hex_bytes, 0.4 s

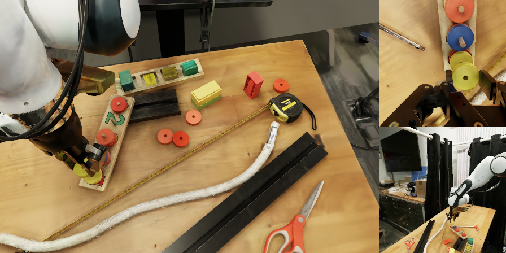R -197 521 184, 3 99 -12, 94 -6 -33, 35. Camera 601, 0 89 46, 100 0 0

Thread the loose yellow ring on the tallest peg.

800800800800800800FFF
